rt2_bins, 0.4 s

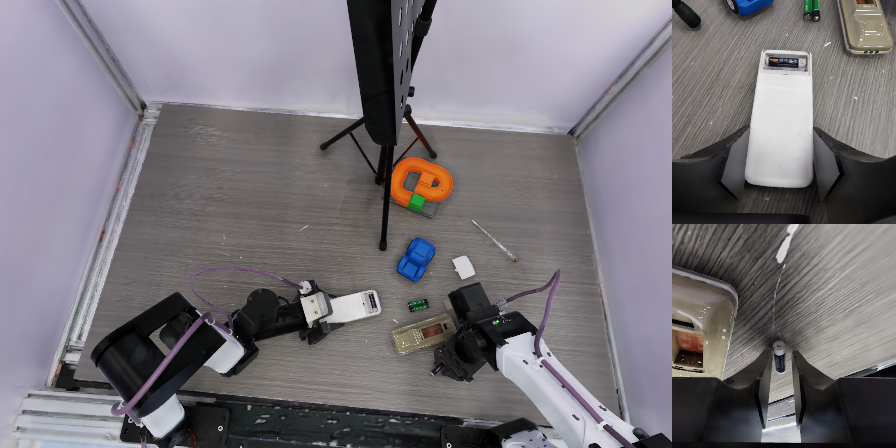R 147 -214 13, 0 0 -100, -74 -67 0, 19. L 238 14 18, 34 -89 -29, -93 -36 1, 55. Camera 61 6 892, 40 2 -92, 7 -100 1

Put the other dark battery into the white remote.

0 128 128 127 128 128 128 242 128 128 128 128 128 128 209
